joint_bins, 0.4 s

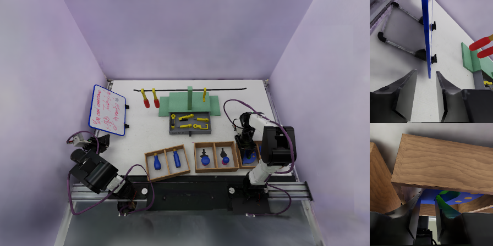R joints -1 97 56 -64 1 -8, 178 -312 32, -27 -1 -96, 13 -99 -3, 22. L joints 57 80 9 58 54 -30, 265 444 102, 99 4 -13, 11 -76 64, 30. Camera -165 7 950, 52 1 -86, 0 -100 -1

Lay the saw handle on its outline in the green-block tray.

126 127 130 125 127 127 107 128 128 128 128 128 128 87
